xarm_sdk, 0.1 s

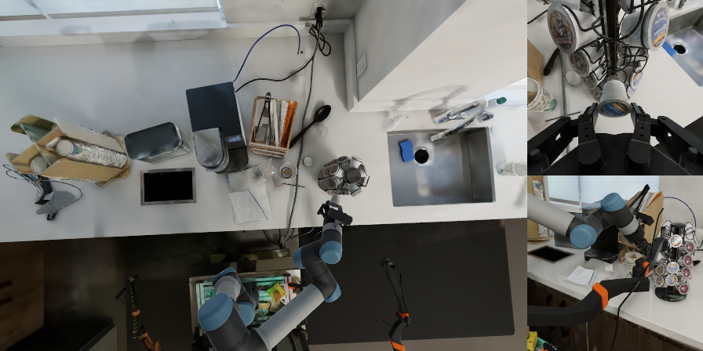R 462 -441 229, 53 -28 -80, -47 -88 0, 46. Camera 547 -138 1470, 6 0 -100, -7 -100 0
arm.set_servo_cartesian([461.6, -440.8, 228.6, -179.8, -36.9, -28.3])
arm.set_gripper_position(462)

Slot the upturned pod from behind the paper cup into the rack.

arm.set_servo_cartesian([464.5, -441.3, 227.5, -179.8, -36.9, -28.2])
arm.set_gripper_position(61)
